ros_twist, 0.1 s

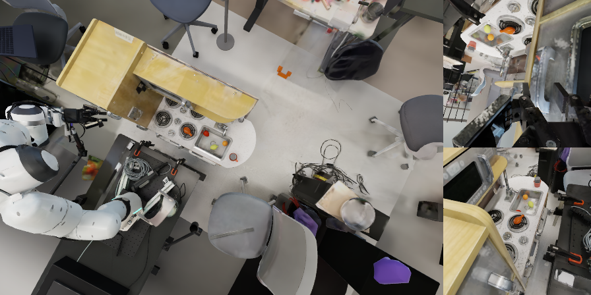R 393 322 334, 50 -66 -56, 69 69 -20, 36. Camera 492 -351 1275, 7 4 -100, 49 -87 0

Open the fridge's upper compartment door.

twist: {linear: {x: 0.000, y: 0.000, z: 0.000}, angular: {x: 0.00, y: 0.00, z: 0.00}}
gripper: {position: 0.037}
